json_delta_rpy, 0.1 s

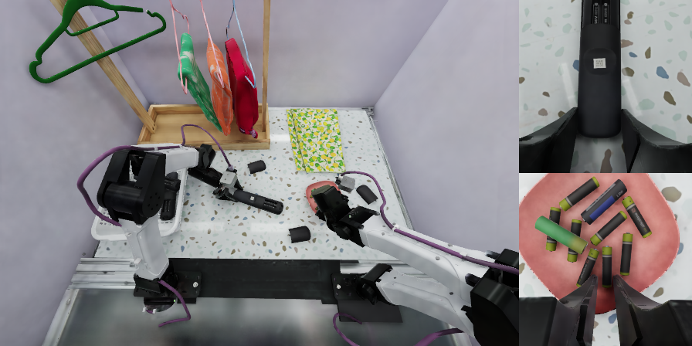R 246 -216 28, 61 -23 -76, -36 -93 -1, 16. L 302 109 21, -27 -86 -44, -96 30 1, 46. Camera 29 26 703, 47 0 -88, 1 -100 0

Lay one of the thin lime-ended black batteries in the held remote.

{"right": {"position": {"x": -0.2, "y": -0.1, "z": -1.4}, "rotation": {"roll": -0.2, "pitch": 0.2, "yaw": 0.0}, "grip": 0.18}, "left": {"grip": 0.00}}
